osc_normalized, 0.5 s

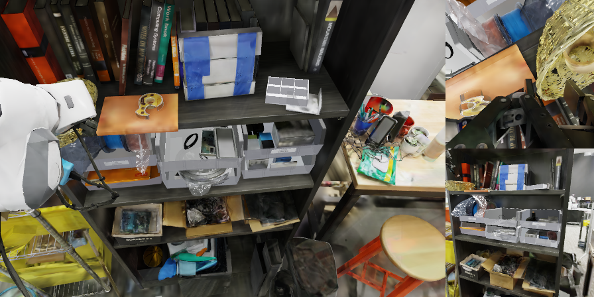R 400 389 594, 65 23 -72, 11 91 40, 40. Camera -16 3 1053, 63 8 -77, 13 -99 1

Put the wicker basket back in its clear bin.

[-0.002, -0.001, -0.001, 0.002, 0.005, -0.010, 0.09]
